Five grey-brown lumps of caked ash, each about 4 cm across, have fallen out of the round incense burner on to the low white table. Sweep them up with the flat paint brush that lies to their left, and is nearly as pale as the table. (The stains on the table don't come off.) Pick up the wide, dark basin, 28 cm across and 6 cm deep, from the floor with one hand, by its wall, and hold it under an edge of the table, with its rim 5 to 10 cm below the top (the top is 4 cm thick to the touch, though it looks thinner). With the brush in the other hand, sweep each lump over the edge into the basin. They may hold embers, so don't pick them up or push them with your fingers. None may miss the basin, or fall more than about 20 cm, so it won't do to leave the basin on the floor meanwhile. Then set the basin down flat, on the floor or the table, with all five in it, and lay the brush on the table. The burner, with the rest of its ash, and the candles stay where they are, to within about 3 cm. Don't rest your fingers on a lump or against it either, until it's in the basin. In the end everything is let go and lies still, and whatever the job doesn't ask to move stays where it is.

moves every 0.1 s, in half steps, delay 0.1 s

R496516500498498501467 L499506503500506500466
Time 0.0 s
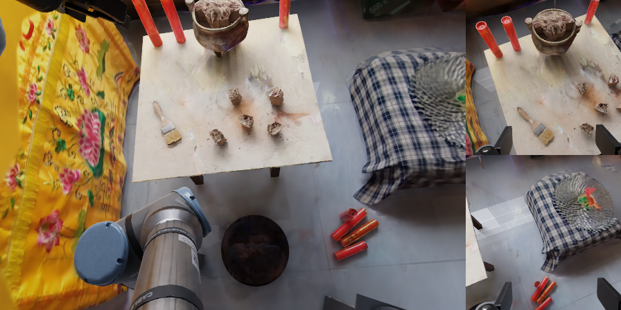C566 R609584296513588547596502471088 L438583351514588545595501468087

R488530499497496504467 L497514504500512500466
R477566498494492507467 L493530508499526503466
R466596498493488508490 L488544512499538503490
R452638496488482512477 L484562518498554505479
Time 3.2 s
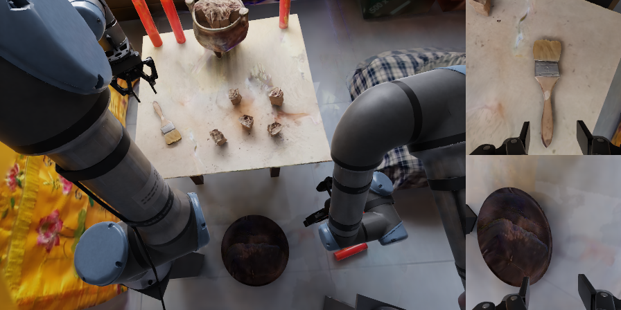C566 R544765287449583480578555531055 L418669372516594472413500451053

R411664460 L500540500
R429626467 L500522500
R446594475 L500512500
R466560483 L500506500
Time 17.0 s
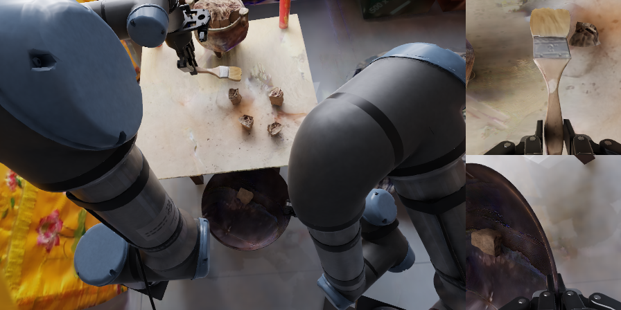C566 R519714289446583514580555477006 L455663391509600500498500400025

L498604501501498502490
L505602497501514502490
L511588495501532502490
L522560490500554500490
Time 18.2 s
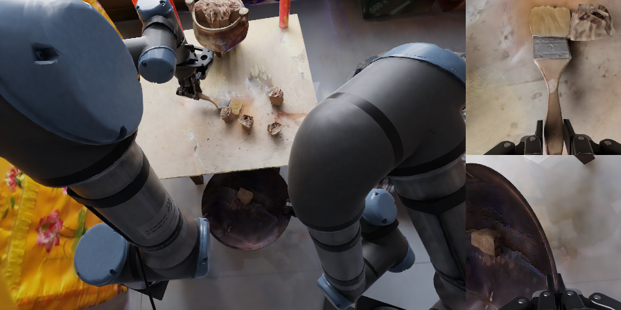C566 R519714289447583514580555477006 L454679376508600498472500404025

L461500313500414500490
L482500321500430500490
L497502329500446500490
L512502337500466500490
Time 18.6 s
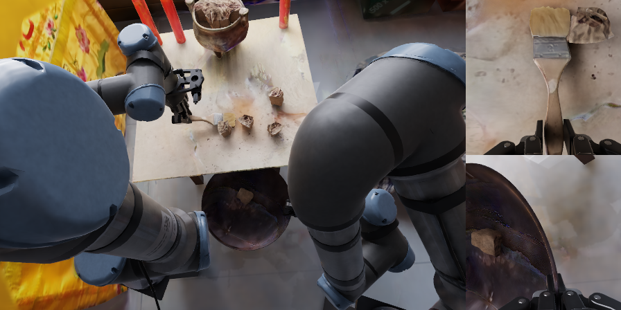C566 R519714289447583514580555477006 L449679354509600500505500400025

L521502342500480500490
L526502353500490500490
L526504362
L526504373
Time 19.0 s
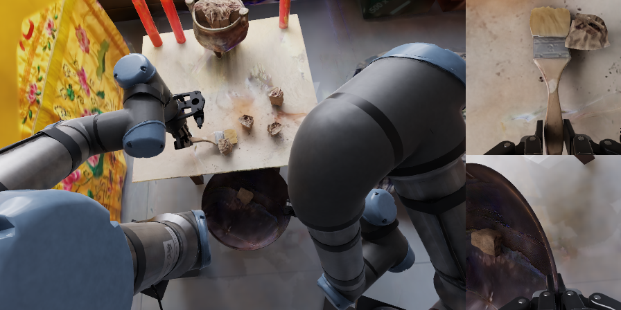C566 R519714289447583514580555477006 L451678336508600502516500401025

L525504380
L525502384
L524502387
R508500503 L519476414
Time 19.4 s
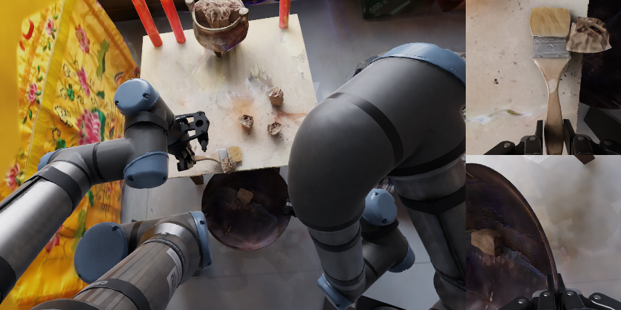C566 R519714289447583514580555477006 L454679321508600502516500401025

R518500505499502498495 L512450441
R537500513497504499495 L508416503
R554500521497506499495 L503388558
R575500529498508501495 L509402622500498500490
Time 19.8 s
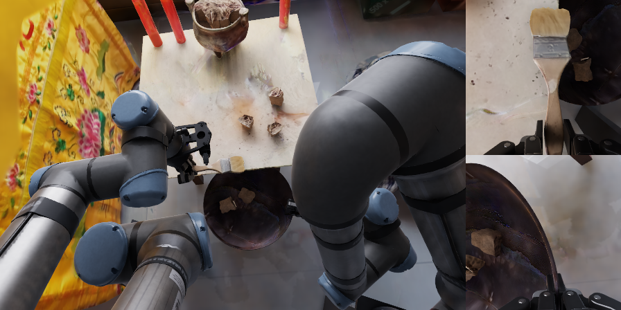C566 R522714290447584514580555476006 L455674314508600501516500401025

R589500533500510500495 L517426667500496500490
R589500533500510500495 L522456697
R586500532500508500495 L529480716500494500490
R570498527500506500495 L529494707
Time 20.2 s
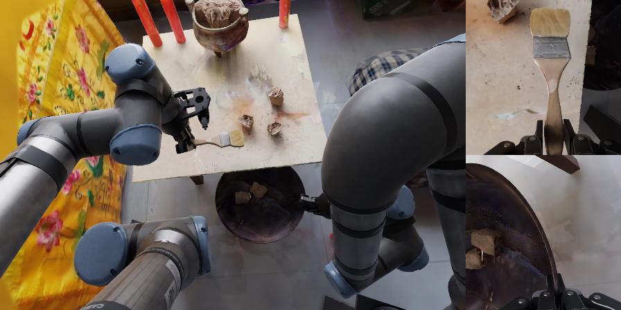C566 R530715293448584515579554473006 L456664328509600501517500401025

R554498521 L528502690
R535498514 L522504651
R519498509 L518504613
R509498505 L512502572
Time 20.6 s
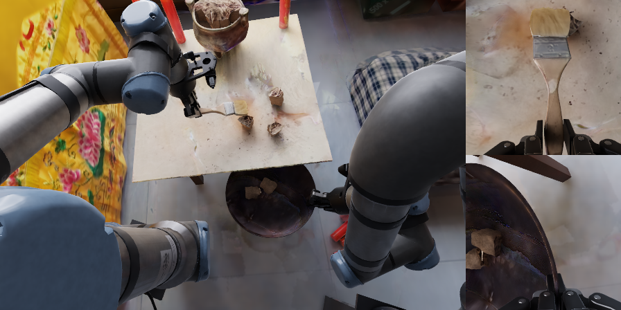C566 R538715296448584516579554471006 L460663352509600501519500402025

R504498503 L507502543
L504500522
L501500511
L501500506
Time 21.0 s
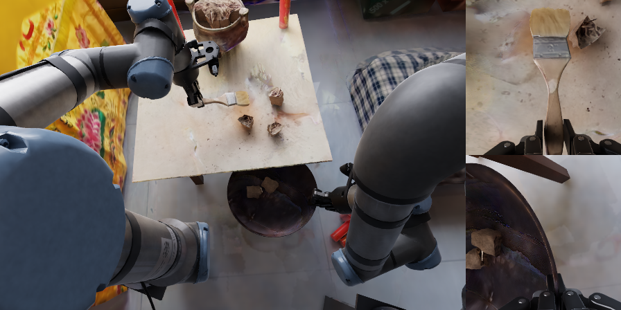C566 R539715296448584516579554471006 L461663361509600501519500402025

hold
hold
hold
hold
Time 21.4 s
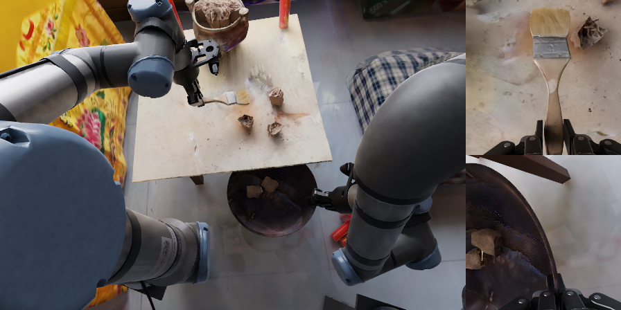C566 R539714296448584516579554471006 L461663361509600501519500402025

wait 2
L499514498500498500490
L499528498
L501564497
L500596496
L507596468
L515588438
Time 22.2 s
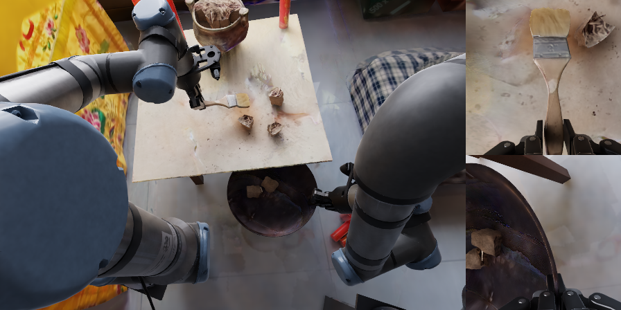C566 R539714296448584516579554471006 L461669361508600502520500402025

L525562407
L530540384
L534522369
L535510362
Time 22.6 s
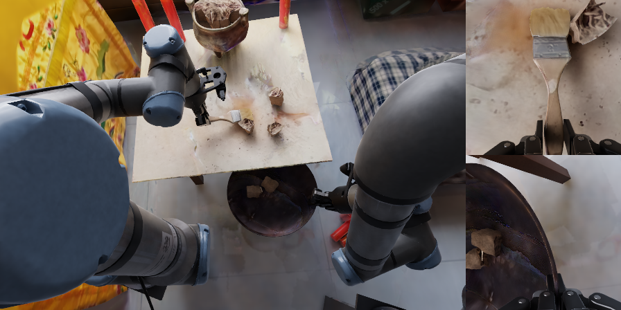C566 R539714296448584516579554471006 L463677354508600502520500402025

L536506359
L536504359
L534502369
L531502377
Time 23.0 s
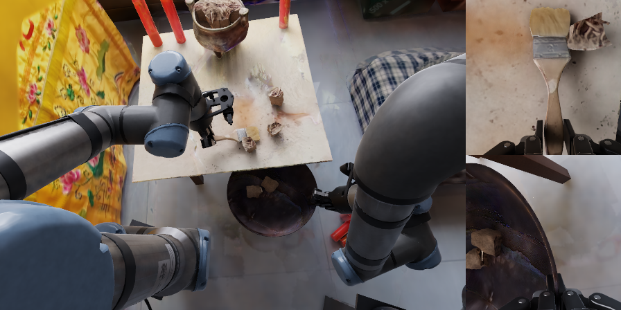C566 R539714296448584516579554471006 L468678336508600502520500402025

L528502385
L526502391
L526500395
L525496398
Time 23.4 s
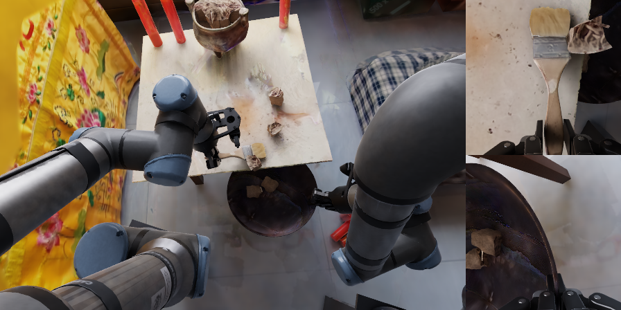C566 R539714296448584516579554471006 L472678322508600502520500402025

R509500500 L516462435
R518500500500502500495 L507428472
R532500503 L506404537500494500490
R546498503 L509390591500488500490
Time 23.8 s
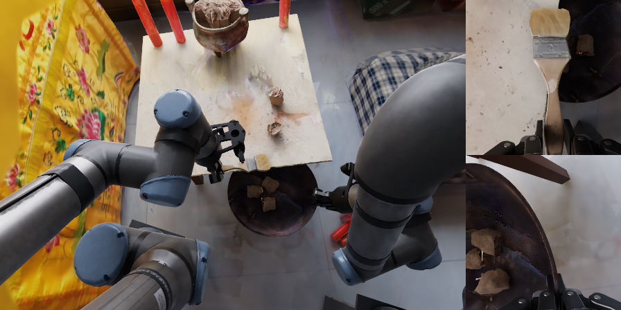C566 R540715296448584516579554471006 L474675313508600502520500402025

R544498504501502502495 L521414638500480500490
R539496504 L531440669500474500490
R526496503 L535468669500474500490
R517496503 L538486661500474500490
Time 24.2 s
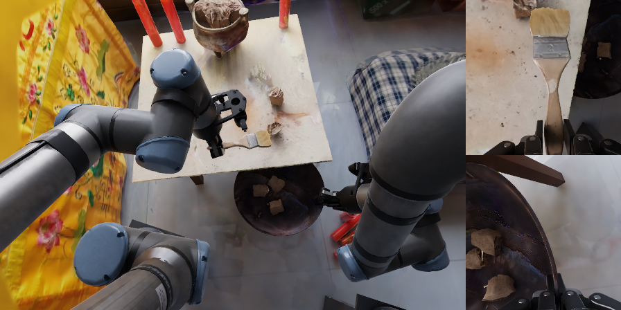C566 R545715297448584517578554470006 L476664327508600502527500404025

R508498503 L534496628500480500490
R504498503 L526500598500484500490
L516502563500490500490
L511502537
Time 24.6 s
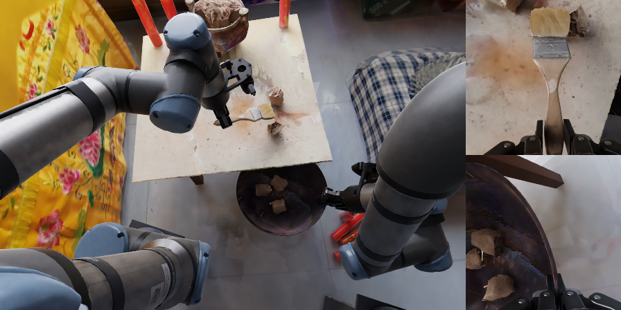C566 R547714297448584517578555470006 L480663344508600503535500406025

L505502520
L502502510
L500500504
hold
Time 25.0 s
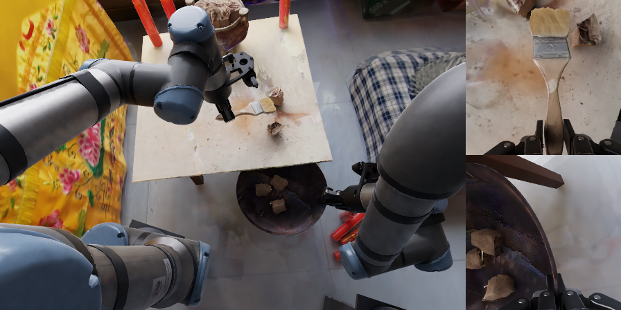C566 R547714297448584517578555470006 L481663347508600503537500407025

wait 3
L499514498
L499530498499502503490
L499566498498502505490
L500598496497502508490
L513598467497502508490
